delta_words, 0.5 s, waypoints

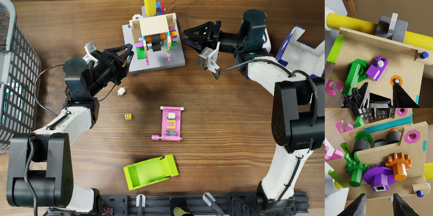R 73 717 438, -97 12 23, -6 -97 24, 29. L -101 715 390, 62 17 77, -5 -97 25, 24. Camera 903, 0 96 29, 100 0 0

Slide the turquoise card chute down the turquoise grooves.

R right 12 up 6 near 3 tipnear 3 cw 2 close 1 L left 8 up 6 away 6 tipleft 3 open 1
